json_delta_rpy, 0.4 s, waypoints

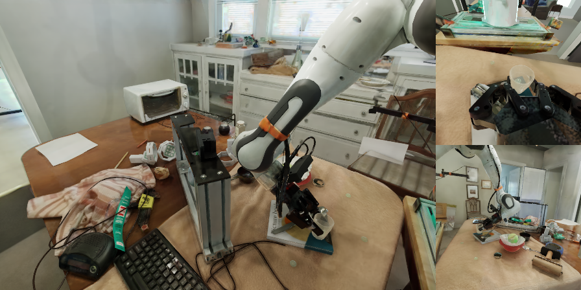R 347 44 65, -85 11 -52, 8 99 8, 49. Camera 381 537 573, 46 -73 -51, -85 -53 -1

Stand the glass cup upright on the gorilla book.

{"arm": {"position": {"x": 3.5, "y": -2.5, "z": 8.3}, "rotation": {"roll": -3.3, "pitch": 1.6, "yaw": -1.1}, "grip": 0.10}}
